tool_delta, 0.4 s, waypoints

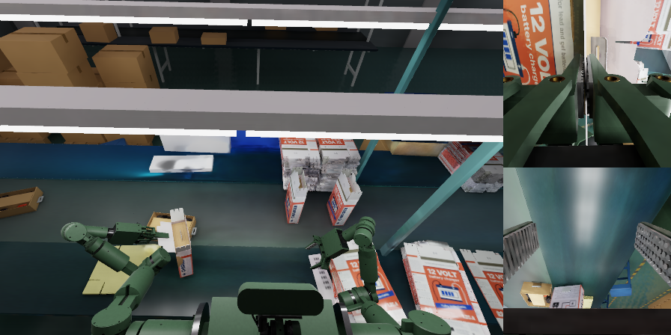R 286 1070 436, -47 88 -2, 7 1 -100, 84. L -374 964 487, 71 64 27, 60 -76 23, 2. Camera 1292, 1 72 69, 100 -1 0

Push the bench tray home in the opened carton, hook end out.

R588526439499514498501 L494565481491516487498
